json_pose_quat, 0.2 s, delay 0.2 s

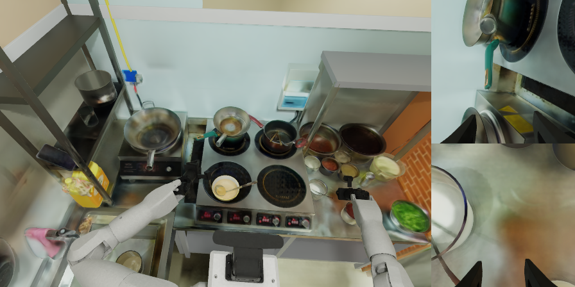R 668 -642 -25, 57 1 -82, 2 -100 1, 34. L 650 203 190, 89 -28 -36, -41 -18 -89, 45. Camera -42 76 1209, 64 3 -77, 7 -100 2
{"right": {"position": [0.668, -0.642, -0.025], "rotation": [0.001, 0.955, 0.010, 0.298], "gripper": 0.034}, "left": {"position": [0.650, 0.203, 0.190], "rotation": [0.264, -0.581, 0.584, -0.501], "gripper": 0.045}}

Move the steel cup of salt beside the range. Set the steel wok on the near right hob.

{"right": {"position": [0.710, -0.596, -0.007], "rotation": [-0.025, 0.953, 0.088, 0.288], "gripper": 0.036}, "left": {"position": [0.766, 0.141, 0.178], "rotation": [0.344, -0.478, 0.644, -0.489], "gripper": 0.066}}
